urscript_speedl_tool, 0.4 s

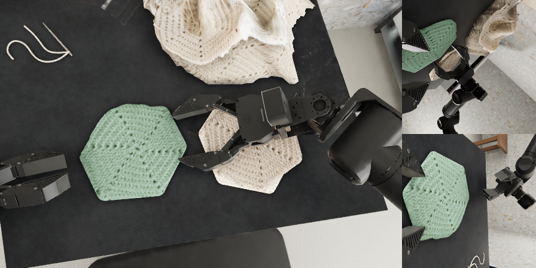R 93 718 186, -87 48 -14, -16 0 99, 77. L -101 666 110, 96 7 28, 25 -69 -68, 49. Camera 734, 18 95 26, 98 -18 0

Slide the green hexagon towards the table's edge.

speedl(in_tool([0.081, -0.011, 0.142, 0.00, 0.00, 0.00]), a=5) # right
rq_move(72) # right
speedl(in_tool([-0.052, 0.028, -0.211, 0.18, 0.49, -0.73]), a=5) # left
rq_move(167) # left
